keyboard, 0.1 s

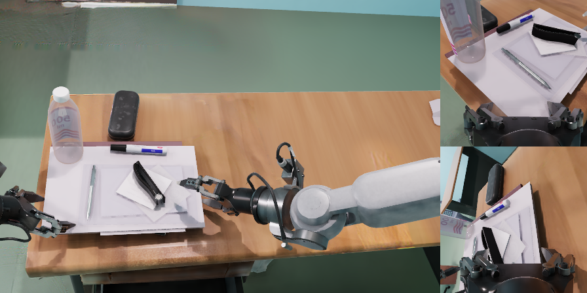R 40 813 550, -73 53 44, 61 79 7, 88. L -224 830 491, 44 77 47, 78 -6 -63, 88. Camera 872, 10 76 64, 99 -12 0

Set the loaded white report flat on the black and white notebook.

R> a1 L> f2
